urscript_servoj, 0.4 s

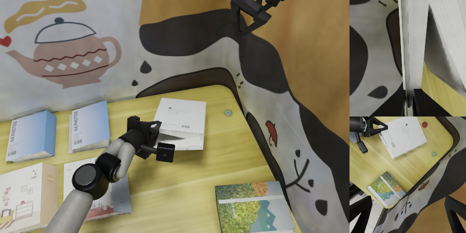R joints -120 32 -86 -60 46 67 -79, 479 -176 464, 17 17 -97, 70 -72 0, 89. L joints -10 35 -29 -113 -51 -11 -25, 529 6 127, 64 -68 -36, -33 17 -93, 6. Camera 31 66 791, 61 -13 -78, -21 -98 0
servoj([-2.0910, 0.5553, -1.5026, -1.0480, 0.8099, 1.1672, -1.3725]) # right
rq_move(4) # right
servoj([-0.1803, 0.6182, -0.5116, -1.9759, -0.8894, -0.1842, -0.4403]) # left
rq_move(239) # left

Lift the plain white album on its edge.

rq_move(1) # right
servoj([-0.1194, 0.6528, -0.5193, -2.1787, -0.7340, 0.1045, -0.6447]) # left
rq_move(255) # left
